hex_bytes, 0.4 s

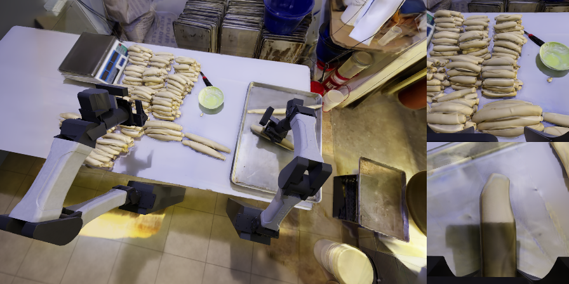R 321 734 265, -21 97 11, 51 2 86, 47. L -327 563 299, 15 68 72, 98 0 -20, 74. Camera 794, -1 95 31, 100 1 0

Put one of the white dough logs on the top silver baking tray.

7FE80380B80F80C8072BB800800800800800800000
